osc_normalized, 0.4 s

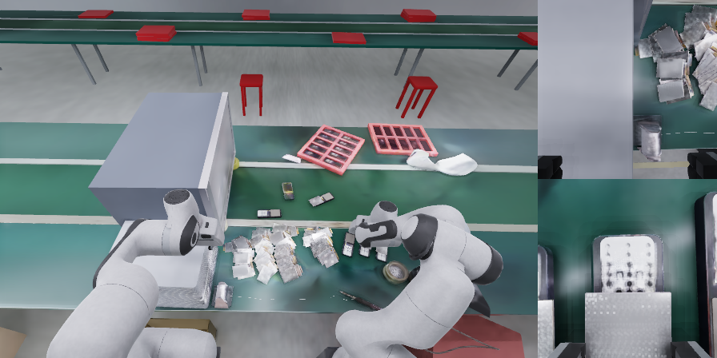R 506 -463 30, -1 0 -100, 37 93 -1, 49. L 322 273 302, -3 -1 -100, -1 -100 1, 78. Camera -96 17 1131, 67 0 -74, 1 -100 1

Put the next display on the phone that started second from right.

[-0.006, 0.002, -0.037, 0.000, 0.000, 0.000, -0.16, 0.000, 0.000, 0.000, 0.000, 0.000, 0.000, -1.00]
